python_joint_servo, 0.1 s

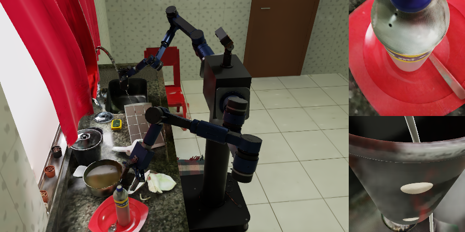R joints -18 13 -122 -142 -80 -62, 536 -568 326, 55 -51 -66, -69 -73 -1, 72. L joints -11 -9 -114 103 -77 115, 499 563 415, 49 29 -82, 50 -87 -1, 74. Torso joints 178. Base. Camera 404 1464 1360, -9 -82 -56, -99 11 0
right.servo_j([-0.310, 0.227, -2.129, -2.480, -1.389, -1.084])
right.gripper.move(0.072)
left.servo_j([-0.200, -0.153, -1.994, 1.799, -1.339, 2.014])
left.gripper.move(0.074)
torso.move(0.178)
base.move(0.000, 0.000, 0.000)

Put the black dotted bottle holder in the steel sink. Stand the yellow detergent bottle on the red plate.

right.servo_j([-0.360, 0.173, -2.059, -2.483, -1.327, -1.088])
right.gripper.move(0.053)
left.servo_j([-0.329, -0.176, -2.018, 1.761, -1.460, 2.038])
left.gripper.move(0.075)
